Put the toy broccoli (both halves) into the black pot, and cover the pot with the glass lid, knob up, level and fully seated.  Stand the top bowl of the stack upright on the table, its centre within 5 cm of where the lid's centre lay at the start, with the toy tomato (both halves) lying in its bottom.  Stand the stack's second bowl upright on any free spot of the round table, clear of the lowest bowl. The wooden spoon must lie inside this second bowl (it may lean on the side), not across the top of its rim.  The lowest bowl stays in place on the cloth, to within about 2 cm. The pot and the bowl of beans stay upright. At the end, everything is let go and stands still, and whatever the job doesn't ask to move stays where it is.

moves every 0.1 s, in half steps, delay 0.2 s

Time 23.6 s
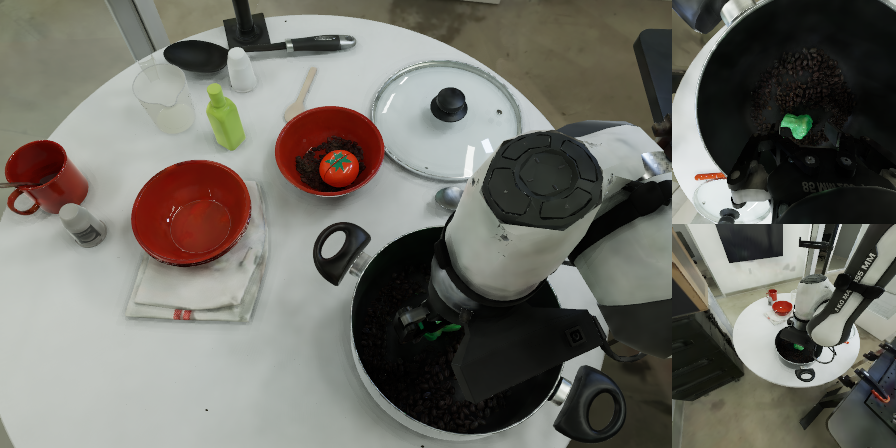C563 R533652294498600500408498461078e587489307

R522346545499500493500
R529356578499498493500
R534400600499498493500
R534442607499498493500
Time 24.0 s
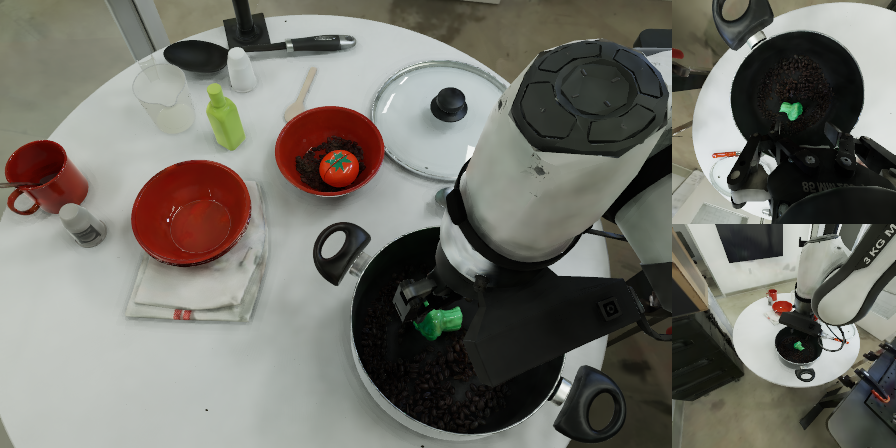C563 R532632296497600500408498462078e599476310

R535474601499498493500
R526492569498498494500
R521498569498498494500
R516498572
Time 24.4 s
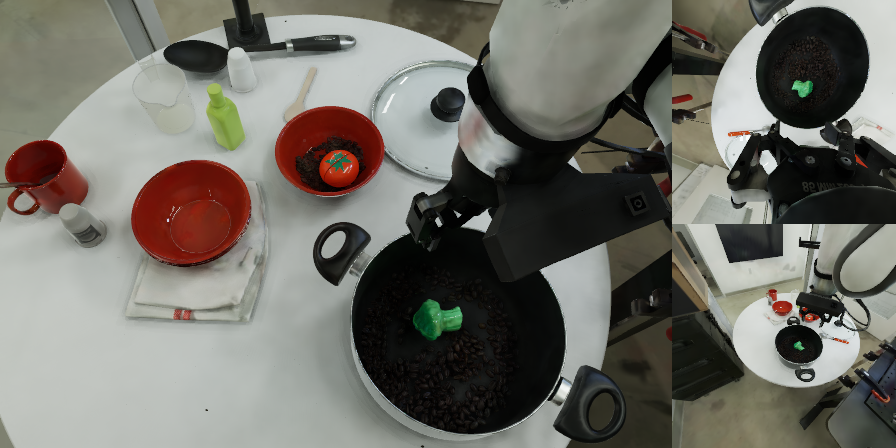C563 R535622312498600501407498462078e608468317

R514496585
R511496572
R510496578
R511496579
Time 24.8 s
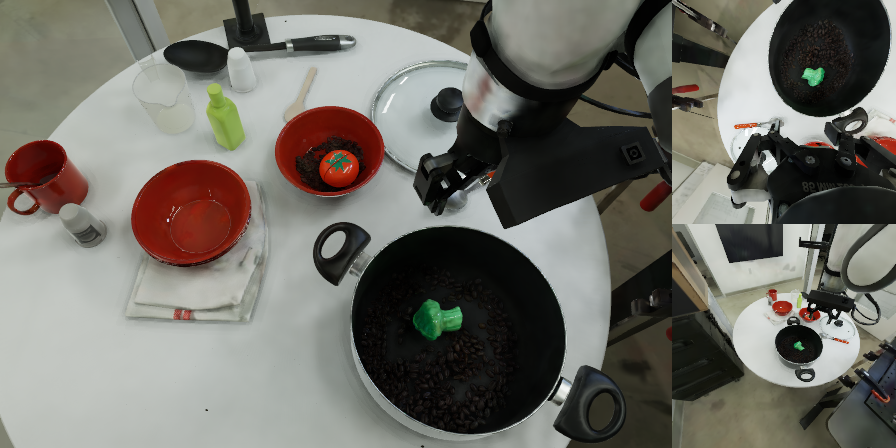C563 R538622323499600501407500462078e609467321

R512496589
R509496573
R509498576
R509498579
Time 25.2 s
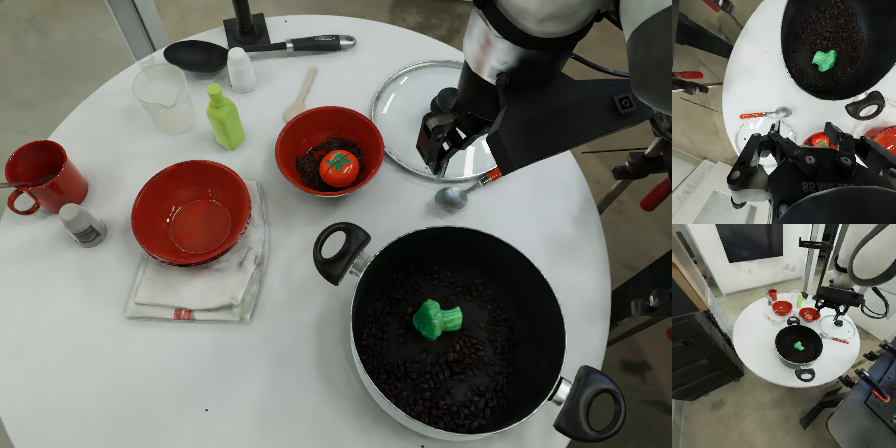C563 R540622335500600501407500462078e610467325

R508498587
R505498574
R503498578
R500498581
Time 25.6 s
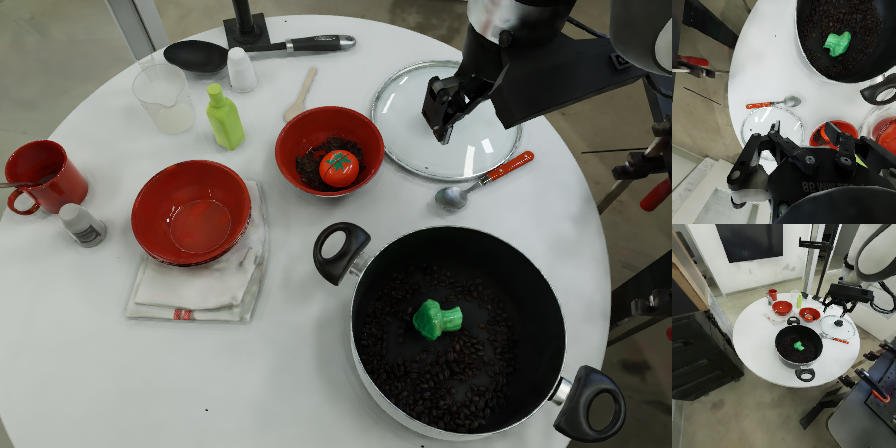C563 R542622347500600501407500463078e611467328

R499498592
R496500576
R497502581
R497506583
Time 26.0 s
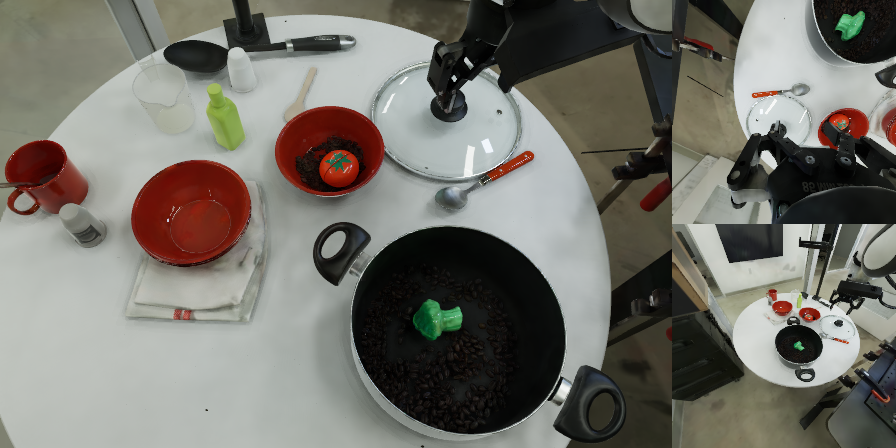C563 R544621358499600501407499463078e612467332

R499510592496496495500
R497514578496496495500
R497534578496498495500
R496552573496498495500
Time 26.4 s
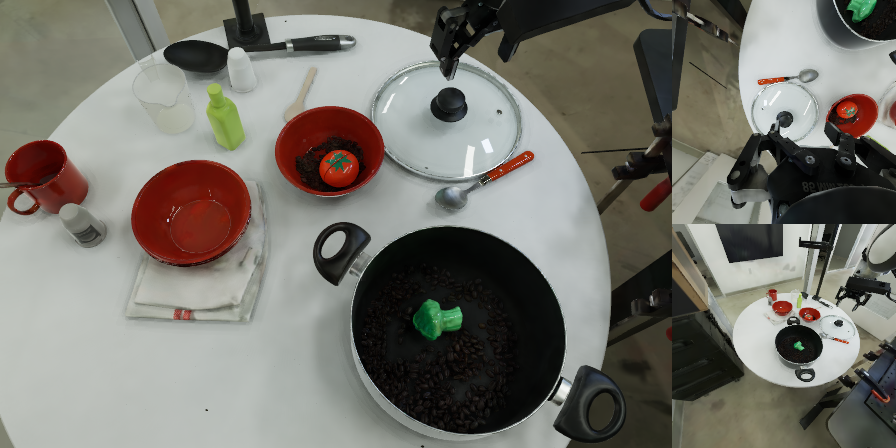C563 R546620370498600502407499462078e613468336

R496566576496498495500
R492560562496498495500
R487568547
R482568531
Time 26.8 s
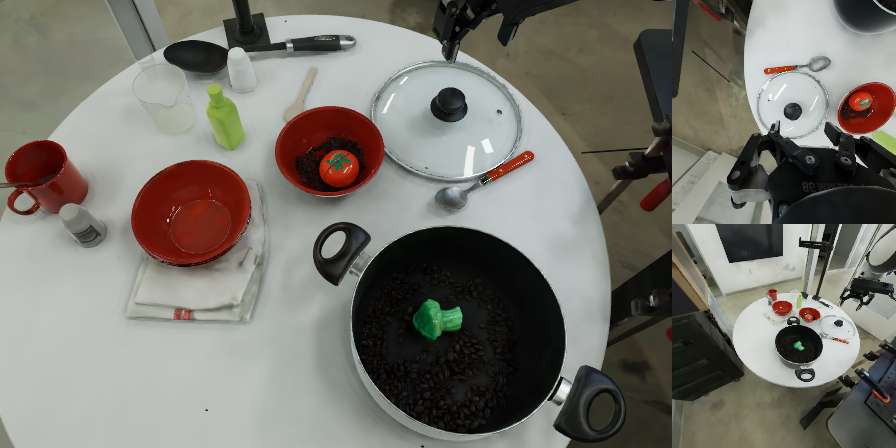C563 R548624379500600501407500462078e611470340

R480568522
R480566519
R480556519
R483548520
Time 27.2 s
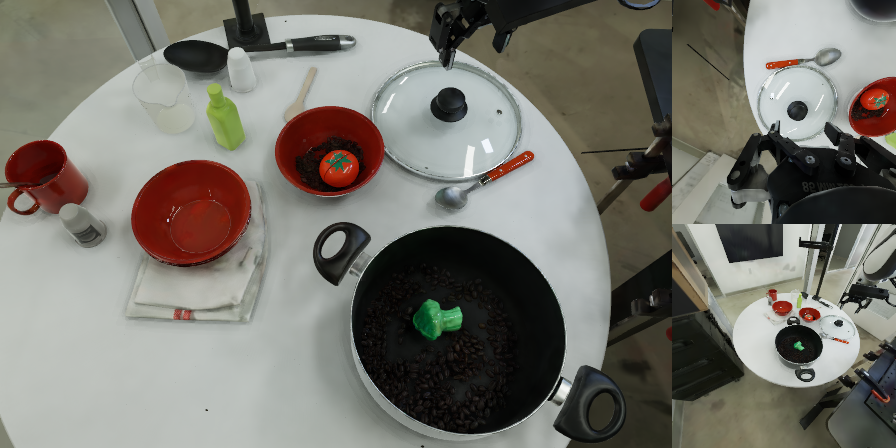C563 R548631383501600501407501462078e607475344

R483542520
R484538518
R484538516
R484538516
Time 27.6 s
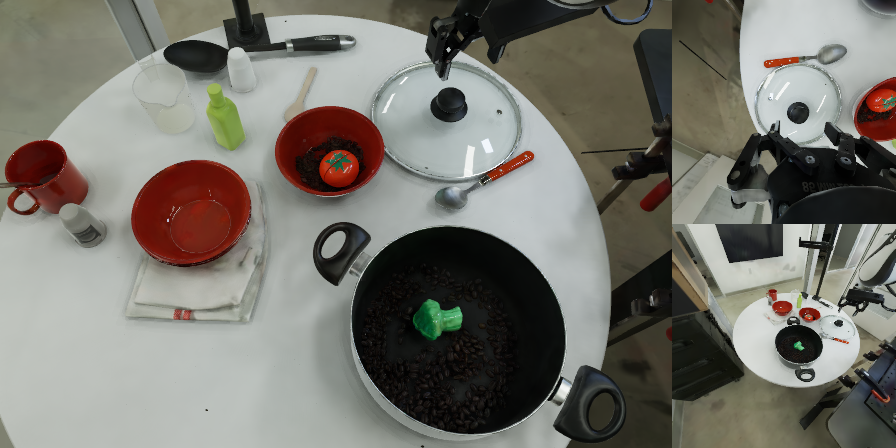C563 R548636383501600501407501462078e604479346

R484538516
R484532516
R484526516
R486522514
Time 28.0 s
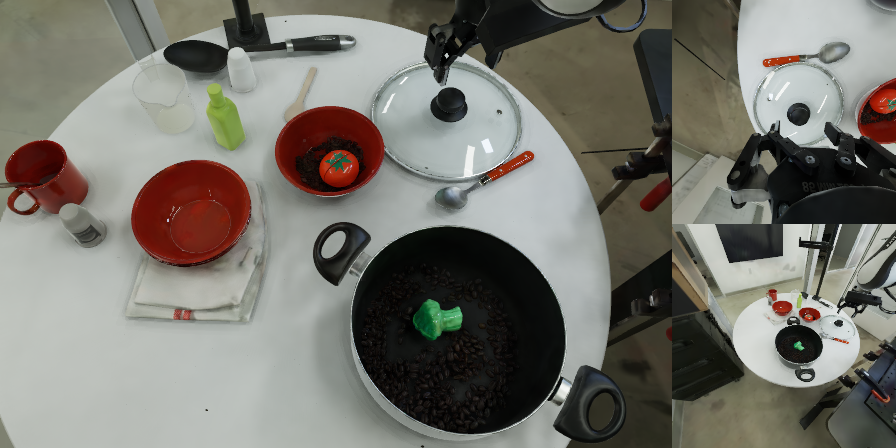C563 R548639383501600501407501462078e602481347

R486518514
R487516513
R492514509
R495508504
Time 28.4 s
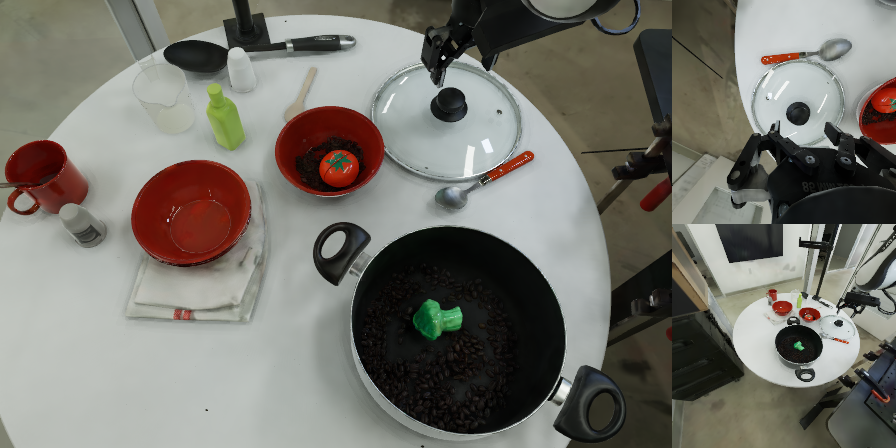C563 R547640384501600500408501462078e601482348

hold
hold
R500496497
R500494497
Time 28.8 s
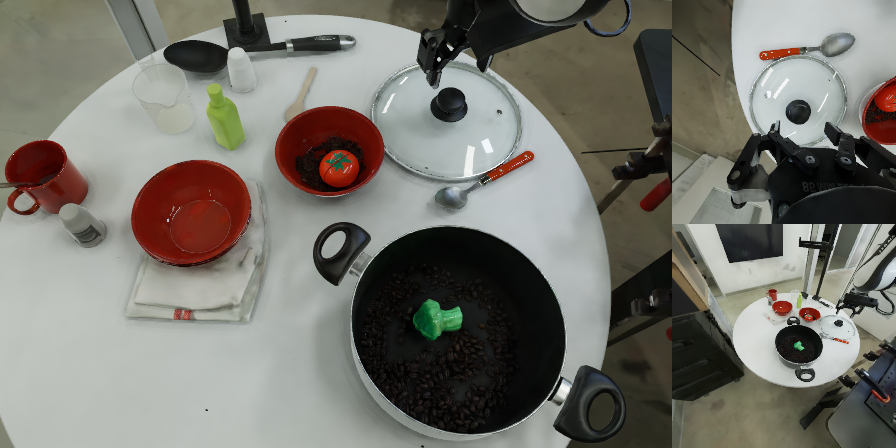C563 R546642385501600500408501462078e599484349

R500496497
R500496497
R500496497
R500496497
R500496497
R500496497
R500496497
R502496499
R502496499
R503496497
R503496497
R503498497
R506498498
R506500498
R506500498
R503500497
hold
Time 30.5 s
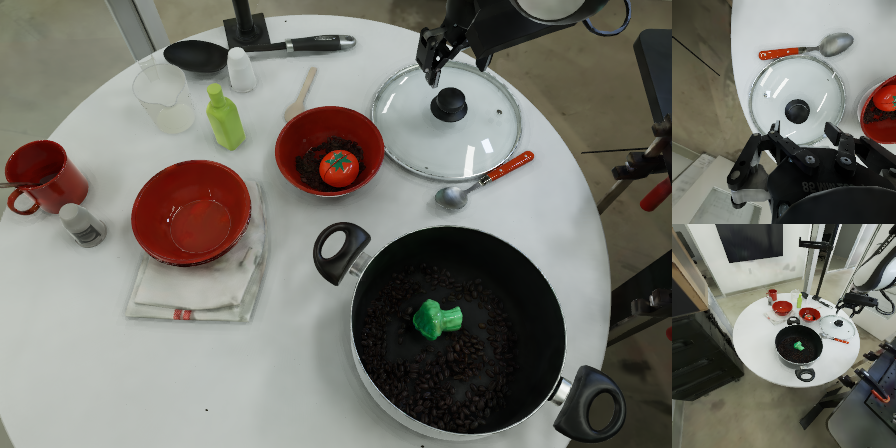C563 R546642385500600500408500461078e600484349

hold
hold
R500518500500500500488
R500536500500500500488
R500538500500500500491
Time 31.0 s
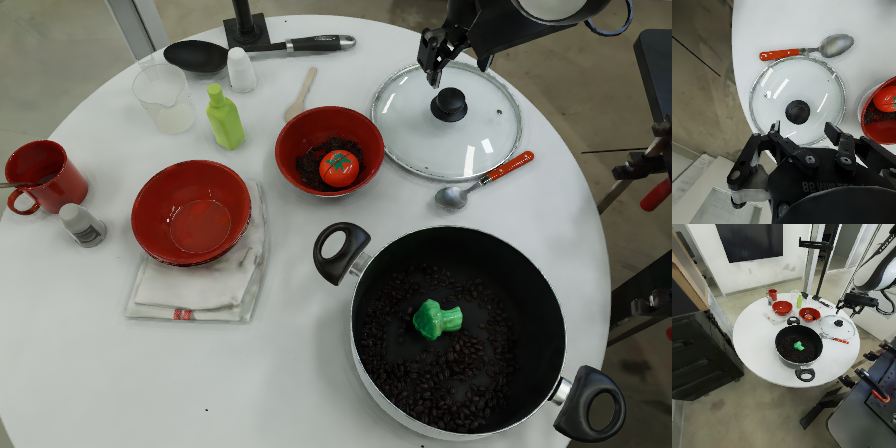C563 R546642385500600500408500461077e600484349

R497548503
R495552504
R491554505
R488548507
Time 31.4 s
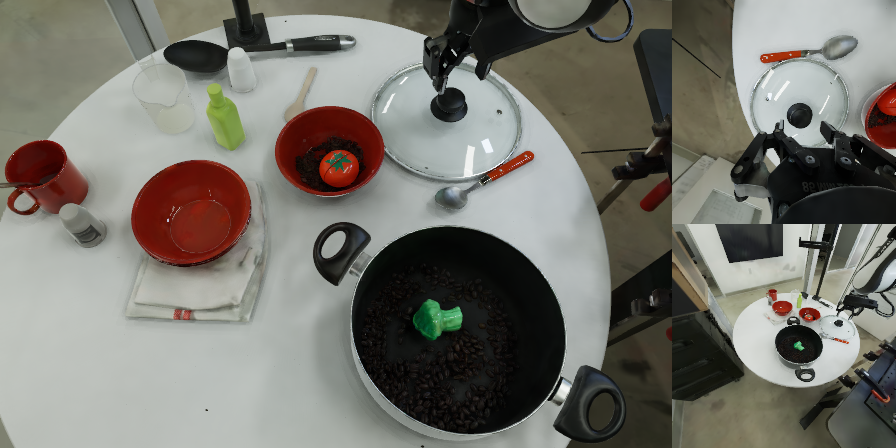C563 R547644384501600500408501462066e599485349

R485544510
R483540511
R482540513
R482536510
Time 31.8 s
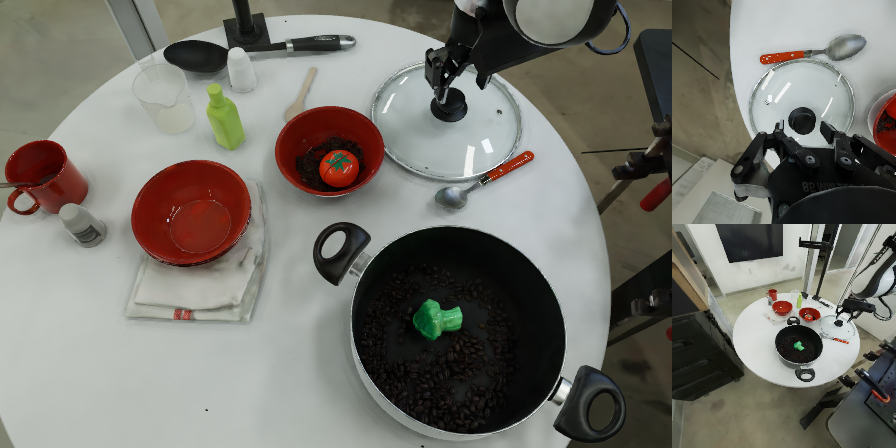C563 R548648384501600500408501462066e597488350

R482538510
R483538511
R483534511
R483530511
